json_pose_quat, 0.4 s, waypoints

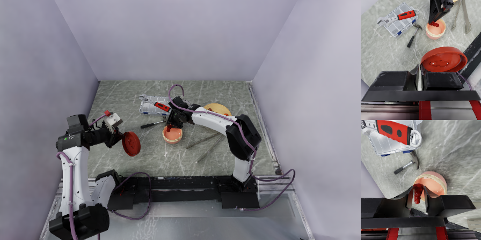R 317 38 85, 42 34 -84, -18 -88 -45, 30. L 197 259 190, 54 -61 -58, -75 -67 1, 4. Camera -122 8 857, 52 -3 -85, -2 -100 2
{"right": {"position": [0.317, 0.038, 0.085], "rotation": [0.207, -0.950, 0.137, -0.191], "gripper": 0.030}, "left": {"position": [0.197, 0.259, 0.190], "rotation": [0.191, 0.811, -0.361, 0.419], "gripper": 0.004}}

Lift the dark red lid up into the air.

{"right": {"position": [0.310, 0.047, 0.028], "rotation": [0.216, -0.951, 0.126, -0.181], "gripper": 0.024}, "left": {"position": [0.197, 0.261, 0.188], "rotation": [0.191, 0.815, -0.356, 0.416], "gripper": 0.000}}
